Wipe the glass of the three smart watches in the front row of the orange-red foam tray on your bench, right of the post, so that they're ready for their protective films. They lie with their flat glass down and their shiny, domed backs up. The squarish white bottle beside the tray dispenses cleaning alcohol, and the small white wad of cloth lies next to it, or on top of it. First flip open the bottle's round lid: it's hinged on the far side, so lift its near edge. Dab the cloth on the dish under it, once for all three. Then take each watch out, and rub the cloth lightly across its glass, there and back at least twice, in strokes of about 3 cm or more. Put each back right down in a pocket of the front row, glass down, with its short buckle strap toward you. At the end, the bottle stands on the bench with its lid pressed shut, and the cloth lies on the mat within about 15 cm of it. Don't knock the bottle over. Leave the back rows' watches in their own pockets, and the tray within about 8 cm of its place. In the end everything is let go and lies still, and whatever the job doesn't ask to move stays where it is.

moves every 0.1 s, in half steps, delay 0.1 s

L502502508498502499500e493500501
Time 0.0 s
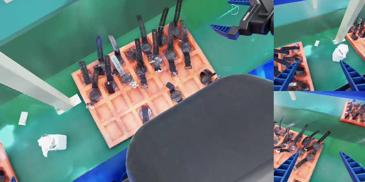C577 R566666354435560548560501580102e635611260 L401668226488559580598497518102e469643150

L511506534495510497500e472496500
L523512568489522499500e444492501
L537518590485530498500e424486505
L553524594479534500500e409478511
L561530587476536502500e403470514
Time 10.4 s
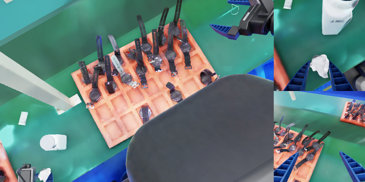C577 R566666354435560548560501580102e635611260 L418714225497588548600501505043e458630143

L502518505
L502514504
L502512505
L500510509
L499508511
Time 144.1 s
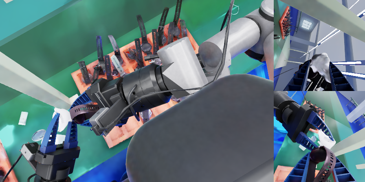C577 R461645269416549476451451571044e577623318 L456641270520475595452413487043e473642149

R503508502 L513520505
L515524506
L518524505
L513516505
L513516505
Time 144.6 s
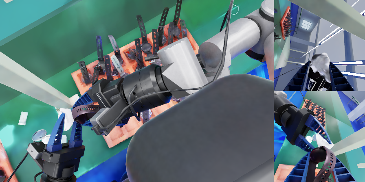C577 R462647270417550476450452572044e577623317 L458646271520475595452413487043e475643150

L516522504
L520526505
L514518503
L511514504
L513518505
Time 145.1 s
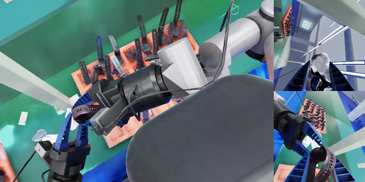C577 R462647270417550476450452572044e577623317 L461650271520475595452413487043e477645152

L505504503
L496488500
L486472497
L480462495
R502506501 L476454493e476482482
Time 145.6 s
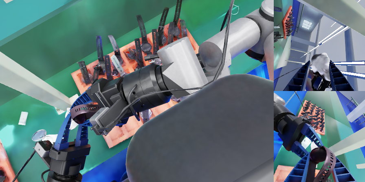C577 R461645270416549476451451572044e577623318 L460649271520475595452413488043e476644151

R503506499 L476452493e476482482
R503508499 L484462496
R503508499 L489472496
R504508500 L494482499
R503508502 L498490499
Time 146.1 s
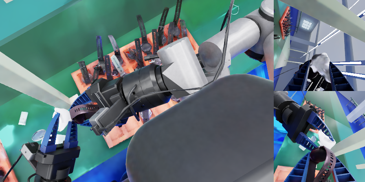C577 R461645270416549476451450571044e577623318 L456640270520475595452413487043e472641148

R504508500 L498494499
R504508500 L500494500
R503508502 L500500500
R503506499
hold
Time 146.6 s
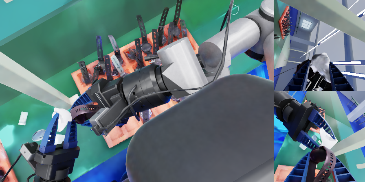C577 R462646269417550476450451572044e577623318 L456640270520475595452413487043e472641148

hold
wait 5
R510494503
R518488505
R518484505
R514486503
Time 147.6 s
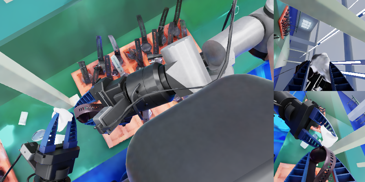C577 R464645270417550476450452572044e579621318 L456640270520474594452413487043e472641148

R512488502
R511490501
R508490502
R508492502
R508490502
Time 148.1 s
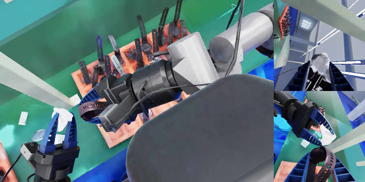C577 R467644271417550476450452572044e582619318 L456640270520474595452413487043e472641148

R509492500
R504492500
R501494498
R498496499
R499496497
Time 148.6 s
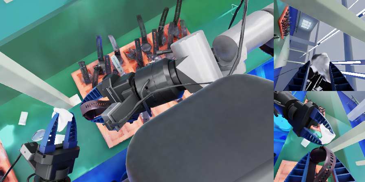C577 R468643272417550476450452572044e584618318 L456640270520474595452413487043e472641148

R499496497
R499496497
R498496499
hold
R507508513499504497490e510498499
R529538546494516485490e533494494
R563580591490532469490e566484485
R607612624486544455490e592470476
R652628638483554445490e607454466
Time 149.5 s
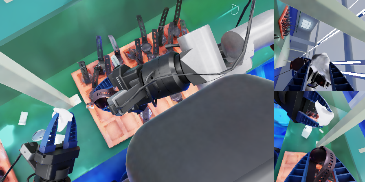C577 R477653283422561485455462581044e593615316 L456640270520474595452413487043e472641148

R693632634481560436490e606438459
R726620612480560434490e597420454
R746598589483560433490e585406451
R748568562486554435490e562400455
R729538538488546440490e541404464
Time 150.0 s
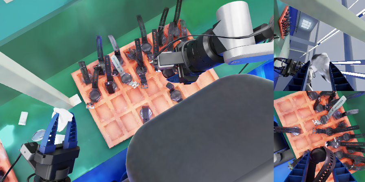C577 R537683312471596502496496600044e616596306 L456640270520474595452413487043e472641148

R693516520490538448490e522414473
R644502510494528462490e508432482
R587496505497516477490e504458489
R537498503499506490490e500484496
R511500501
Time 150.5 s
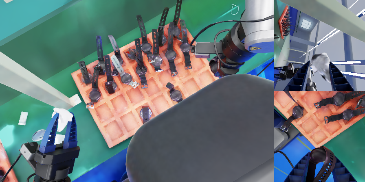C577 R567685314499600500516500599044e621581301 L456640270520474595452413487042e472641148

R504500500
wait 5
R500514504e502516501
R499546513501504503490e506552501
R500586516501506503490e507590499
R503616502e503616495
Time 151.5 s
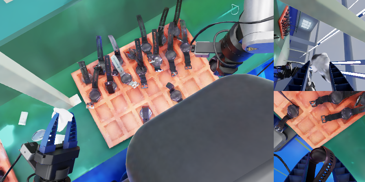C577 R569694318499600502518498598044e621590300 L456640270520474595452413487042e472641148

R499624486e494620490
R496610475496498500490e489602487
R497574473e488568489
R497532485e493530496
R500508496
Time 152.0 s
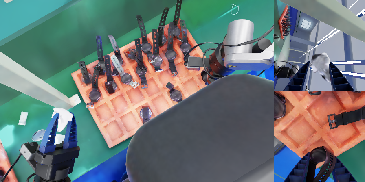C577 R568716315499600500517500598044e620610298 L456640270520474595452413487042e472641148

hold
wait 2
R500506500
R500510500
R498510499
R498508499
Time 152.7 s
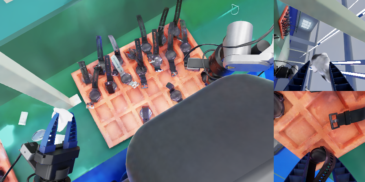C577 R569717315500600500517500598044e620611298 L456640270520474595452413487042e472641148

R498508499
R498510499
R498508499
R498508499
R497508501
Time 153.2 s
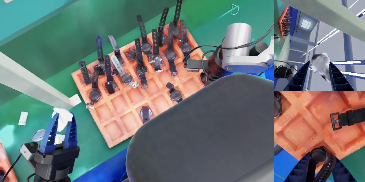C577 R569719314500600500517500598044e620613298 L456640270520474595452413487042e472641148

R498506499
R498504499
hold
hold
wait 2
R498502499498500499514
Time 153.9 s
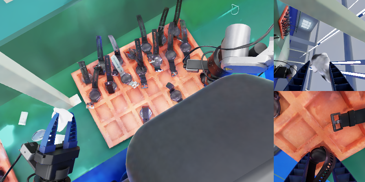C577 R568720315499600500517500598044e620614298 L456640270520474595452413487042e472641148

R498502499498500499507
R500500500500500500505
hold
hold
hold
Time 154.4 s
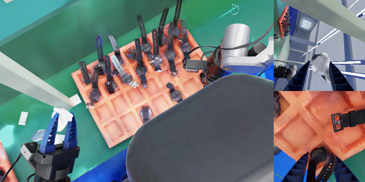C577 R568720314500600500517500599051e619613298 L456640270520474595452413487042e472641148

hold
R499484502
R500470500
R499436502
R499410502
R499400506
R500400504
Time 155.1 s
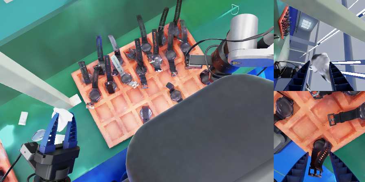C577 R568706314500600499518501598051e621602300 L456640270520474595452413487042e472641148

R501400507
R501400507
R501442507
R503484506
hold
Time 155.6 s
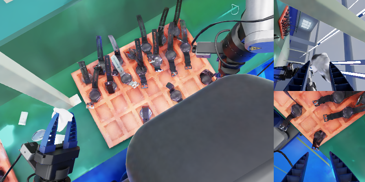C577 R568685315500600500517500599051e621581301 L456640270520474595452413487042e472641148

hold
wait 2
R500500504e500504500
R504502514e504508498
R510504526500496500500e507514495
R521504537e510518490
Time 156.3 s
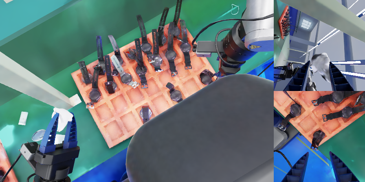C577 R569686317500600500515500599051e622582300 L456640270520474595452413487042e472641148

R529504546499498502500e515520486
R542504551e518520480
R557502553e521520475
R572500552e521518471
R583494549e523514467
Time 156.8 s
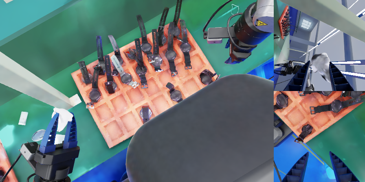C577 R579686328499600500512500599051e626586295 L456640270520474595452413487042e472641148

R593488543498506499500e522508464
R597484536498508499500e521504463
R594482528501510498500e519500462
R583482519503508499500e517496466
R567484512e513494473
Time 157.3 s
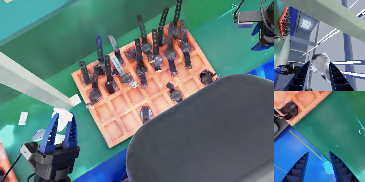C577 R602682338500600499515501599051e631588287 L456640270520474595452413487042e472641148

R543488506e507496483
R520494502e504498493
R504500500
hold
hold
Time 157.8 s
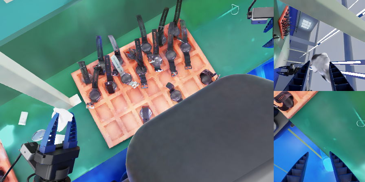C577 R609680339500600500516500599051e632587284 L456640270520474595452413487042e471641148

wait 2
L503504499498500503490e497496498
L509516500494502510490e491496495
L521534500490508522490e484494496
L527552497486512533490e475492495
L527570492483514543490e469488494
L527584485480518551490e462486494
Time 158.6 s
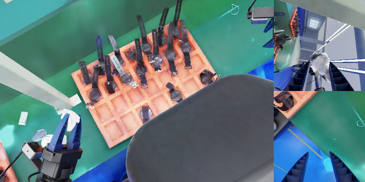C577 R609680339500600500517500599051e632587284 L460649270529487595470405497042e468640147

L522598478479522557490e457484494
L513608468478526563490e454482497
L501618457476528567490e452478496
L484622447477532570490e449476497
L468622438476534571490e447474500
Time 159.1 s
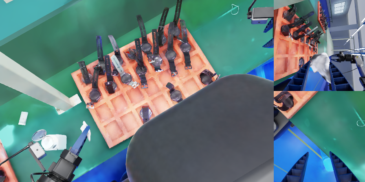C577 R609680339500600500517500599051e632587284 L463678261545528585528406517042e457635146

L450616430476536571490e449472501
L432608425474538570490e450470504
L415596422473540568490e450470506
L405578424475540564490e455470507
L396562428477538561490e459470507
